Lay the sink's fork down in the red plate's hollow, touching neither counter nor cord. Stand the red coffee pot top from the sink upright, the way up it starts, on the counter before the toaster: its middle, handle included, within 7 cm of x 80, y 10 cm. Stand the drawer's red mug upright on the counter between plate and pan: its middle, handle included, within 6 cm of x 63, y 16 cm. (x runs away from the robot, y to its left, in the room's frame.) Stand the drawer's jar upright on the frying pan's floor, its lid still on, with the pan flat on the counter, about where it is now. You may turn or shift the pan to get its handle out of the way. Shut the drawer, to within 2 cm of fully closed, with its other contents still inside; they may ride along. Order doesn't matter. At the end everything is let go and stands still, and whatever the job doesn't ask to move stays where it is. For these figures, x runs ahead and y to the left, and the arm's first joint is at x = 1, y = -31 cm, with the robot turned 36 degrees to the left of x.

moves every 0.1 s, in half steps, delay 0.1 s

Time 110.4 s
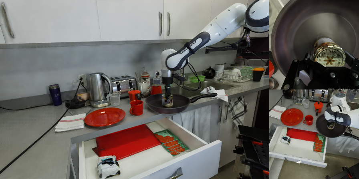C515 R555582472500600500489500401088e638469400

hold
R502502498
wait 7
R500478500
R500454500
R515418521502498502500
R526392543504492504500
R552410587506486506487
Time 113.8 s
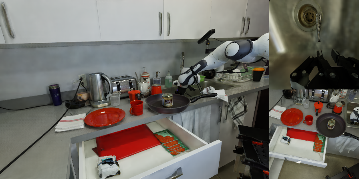C515 R595617540481597515530521407034e651505432

R493508526508498500500
R493508522506498500500
R491510522506498500500
R491512518
R493510514
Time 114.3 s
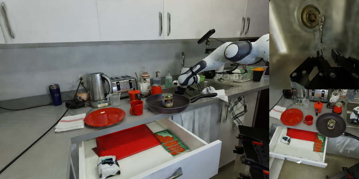C515 R594617542481597517531522407034e650507433

R496506508
R498502504
hold
R500496498
R502496498
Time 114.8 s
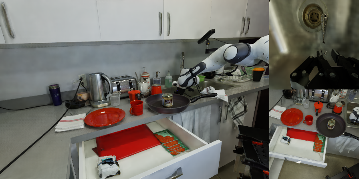C515 R594619544480596519531524408034e650510433

R502498496
R502498496
R502498496
R502498496
R502498496
R502498496
R514518505
R525536511
R531558519
R535574528
R520580533
R508580532
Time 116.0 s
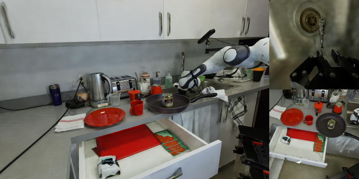C515 R598625545481597517529523407034e651514435

R497568530504494502500
R491558528504494500500
R487544525504494500493
R485534521502496500493
R485528517502496500489
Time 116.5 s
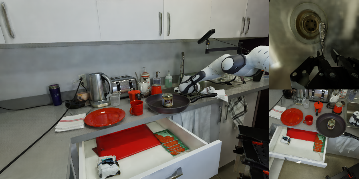C515 R598636548480596518529523407030e651525436

R489528516500496500495
R492522510
R496516508
R496510506
R496506504
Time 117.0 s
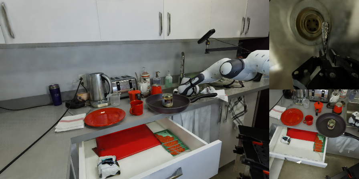C515 R597639550480596519529524407022e650531436

R496506502
R494506500
R494506500
R496506500
R498506498
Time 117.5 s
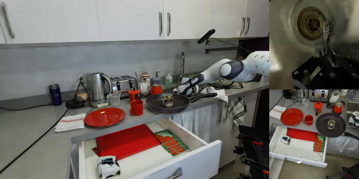C515 R597639550480596518531524408022e649532436

R500506498
R500506496
R500506496
R500506496
R500502496
R500498496
R500498496500500500479
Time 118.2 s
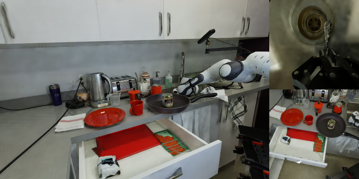C515 R597639550480596518531524408022e649533436

R500498496500500500479
R500498496500500500481
R500496496500500500491
R500494498
R500494498
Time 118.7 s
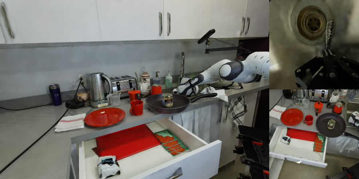C515 R597640550480596518531524408005e649533436

R500494498
R500494498
R500494498
R500494498
R502494498
R506470492
R513446489
R525398485500498500496
R537358482500498502496
R545328482500492502496
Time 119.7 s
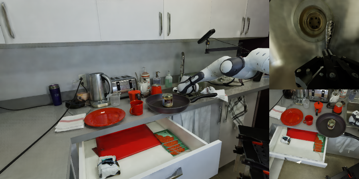C515 R596636549480596518532524408005e649528436

R547314480500488504496
R530314465500482506496
R512320449498478508496
R474342419498476508496
R445362397500474508496
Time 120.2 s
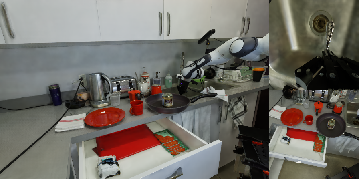C515 R601600549474595520538529412005e658501432

R416392376500474506496
R402412365502476506496
R396426367504478506496
R396434371506480506496
R398436377508480506496
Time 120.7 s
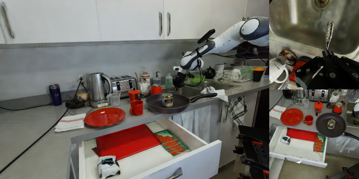C515 R583582528466593515549531419005e659482421

R396434381510482506496
R391436385510482506496
R387436387510482506496
R381440390510484506496
R377444394512484509496
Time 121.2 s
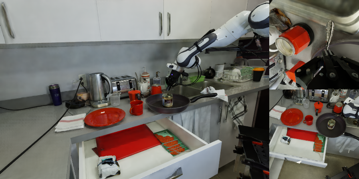C515 R561573504461591512559535427005e655472411

R373448398512486509496
R369452400510488510496
R364458403510488510496
R360460407510488510496
R356466411512488511496
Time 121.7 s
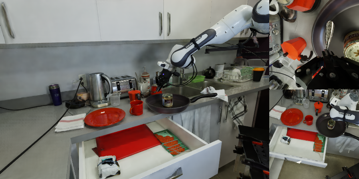C515 R536567482455588511566542437005e648468405

R352470415512488511496
R348476419512488511496
R341482424512488511496
R333490434511488513496
R327498440511488513496
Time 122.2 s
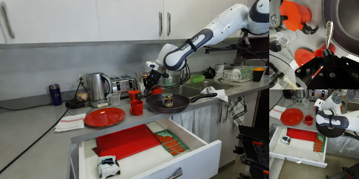C515 R512564460450586511571548448005e639470401

R320508445509488514496
R316518449509488514496
R312530457511490515496
R310538463511490515496
R313544471511490515496
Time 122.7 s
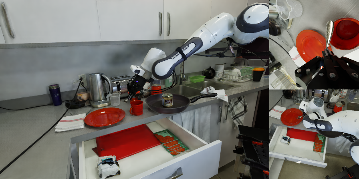C515 R487567445445583509574553458005e625478400

R319546477511492515496
R342548491509494514496
R364548500509498512496
R395550515508500508496
R419552524508502506496
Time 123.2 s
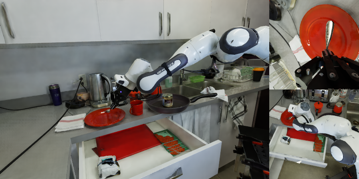C515 R459577433439579507573560468005e607499398

R440554531506502504496
R454554536506502502496
R466544534506504502496
R475534531506504502496
R479526527506504502496
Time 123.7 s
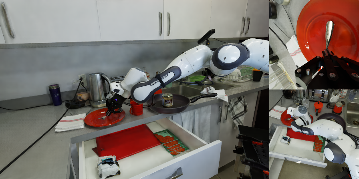C515 R452587433438578507572561468005e600513397

R481520525506502502496
R483510523506502502496
R485504523506502502496
R487500521506502502496
R487496521506502502496
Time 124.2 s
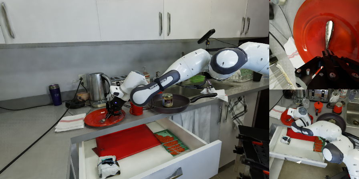C515 R451592434438578508572561468005e599518396

R487496521506502500496
R487494519
R489488520
R491486518
R495486516
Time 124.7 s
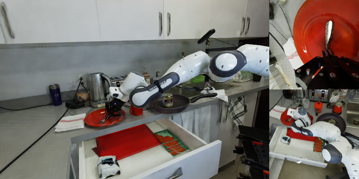C515 R450593435438578509573562470005e598520396

R498488510
R498492502
R500496496
R500500496
R502502496
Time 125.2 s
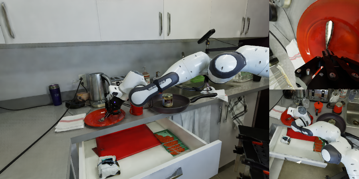C515 R449591437437577510572563469005e598522396

hold
hold
hold
hold
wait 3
R502500498500500500520
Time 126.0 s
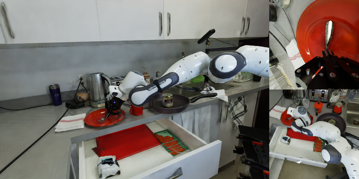C515 R449591437437577510572562469005e598522395

R502500500500500500520
R502498500500500500519
R502498500500500502510
hold
hold
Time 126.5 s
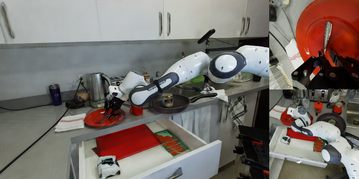C515 R449592437438577510572562469025e598522395

hold
hold
hold
hold
hold
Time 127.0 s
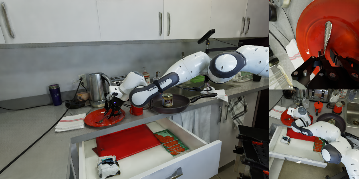C515 R450592437437577510571563469025e598521396

hold
hold
R512478497
R524458495
R551440478494506498500
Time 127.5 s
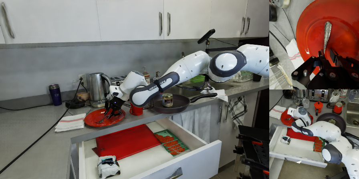C515 R450591437437577510571563469025e599520396

R574430459490514496500
R598446421478530491492
R615466389471542489492
R627486366465552486488
R631494354463558486495
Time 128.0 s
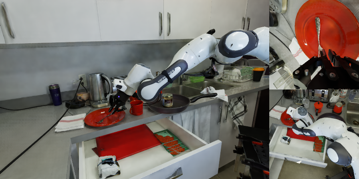C515 R461582427439579511565558451016e605498394

R631496350461562488491
R627496350462564490495
R621498350464566490493
R615502349464566492500
R607508347466568494495
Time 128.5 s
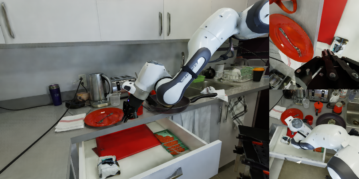C515 R483584402451586515542538417005e613476376

R603512347468568494500
R597520346470566497500
R593526346472566495500
R589530348474566495500
R587534350478566495500
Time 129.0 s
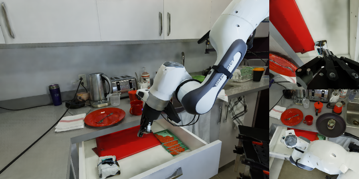C515 R501589378460590516504520402002e620466360

R585536352480566493499
R583536354482566493499
R579542358484568493499
R575550363486570493500
R559572387490572494499
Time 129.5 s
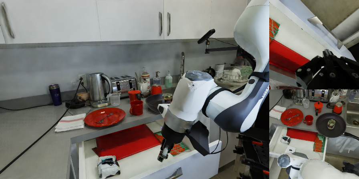C515 R522599349472594517455503411002e625464346

R543592406492572496499
R517602439494562496499
R498606460496552496499
R479588475500536498499
R465570476500524500499
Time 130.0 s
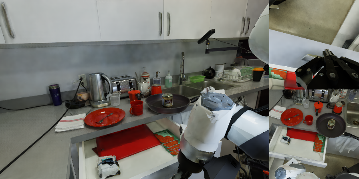C515 R535614338484597520421500439002e623467336

R459544470500512502499
R460526464
R462516462
R464510462
R466510462500494500499
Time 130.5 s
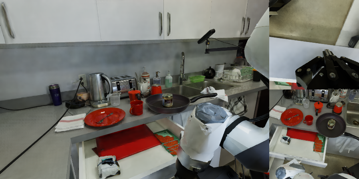C515 R534620340486597522415500447002e618472333

R468510462500494500500
R470510467502494500499
R475508475502494500500
R485504487
R492498498
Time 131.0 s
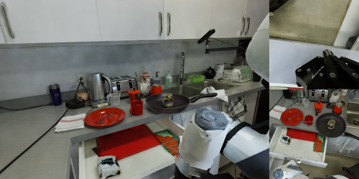C515 R530622335485596521416499446002e617474331

R498494506
R502492506
R504492506
R506494506
R504494506
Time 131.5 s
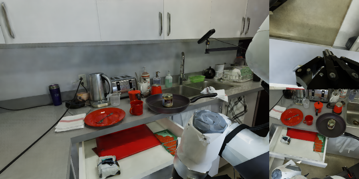C515 R529622334485596522416500445002e616475330

R504494506
R506494504
R506494502
R506496500
R506496498
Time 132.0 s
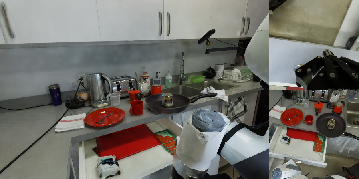C515 R529622335485596522416500445002e616475330

R506498498
R504500498
hold
hold
hold
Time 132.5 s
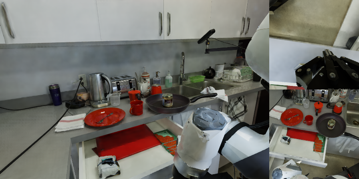C515 R530621335485596522416500445002e617475330

hold
R493502512
R487502527
R482502537
R478502541
R476502537
R473502531
R471502527
